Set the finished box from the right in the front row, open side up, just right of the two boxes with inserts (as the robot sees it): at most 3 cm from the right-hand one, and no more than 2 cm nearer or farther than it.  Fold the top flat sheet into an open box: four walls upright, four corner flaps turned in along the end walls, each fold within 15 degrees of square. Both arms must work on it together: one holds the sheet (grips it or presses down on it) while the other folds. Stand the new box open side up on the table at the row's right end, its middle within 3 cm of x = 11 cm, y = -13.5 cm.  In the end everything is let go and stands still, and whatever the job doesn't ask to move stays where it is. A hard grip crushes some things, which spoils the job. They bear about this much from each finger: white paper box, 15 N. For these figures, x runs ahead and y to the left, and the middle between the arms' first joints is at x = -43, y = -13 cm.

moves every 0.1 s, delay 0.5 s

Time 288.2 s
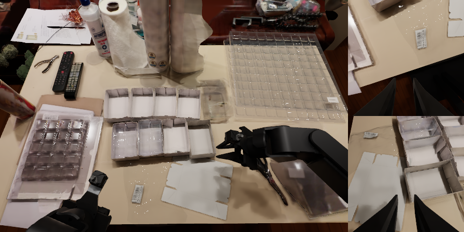C564 R536637287430571509512500599026e623592233 L459632249508597524595500467026e390568206

R514494494500505500500
R509493494500503501500
R508494495500503501500
R509496496500503500500
R509496496500503500500
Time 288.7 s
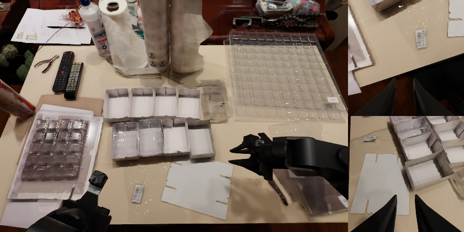C564 R543632283431570518524500597027e633592225 L459632249508597524595500467026e390568206

R509496497500504501500
R508496497
R505498497
R503498499
R502499499
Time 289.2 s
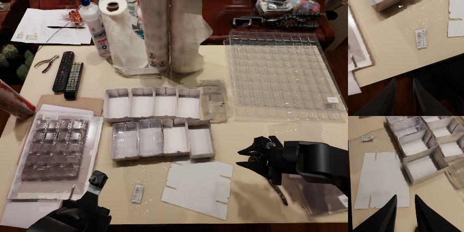C564 R547630282432570522530499595027e637591221 L459632249508597524595500467026e390568206

R502499499
R502499499
R502499499
hold
hold
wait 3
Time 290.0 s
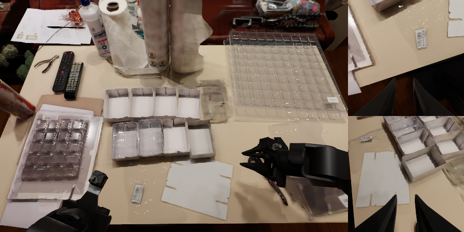C564 R548629281432569524532499595027e638591218 L459632249508597524595500467026e390568206

hold
hold
hold
hold
hold
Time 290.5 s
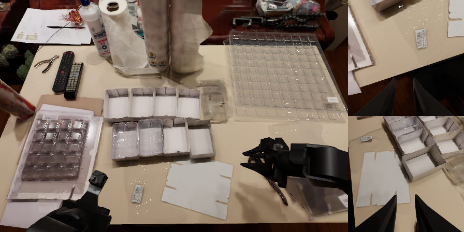C564 R549629281432569524533499595027e639591218 L459632249508597524595500467026e390568206

hold
hold
hold
hold
hold
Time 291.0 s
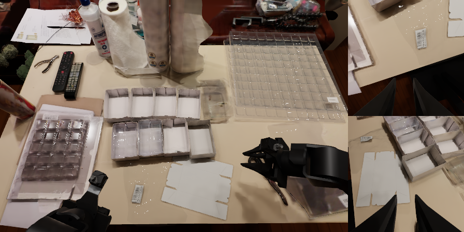C564 R549629281432569524533499594027e639591218 L459632249508597524595500467026e390568206

done
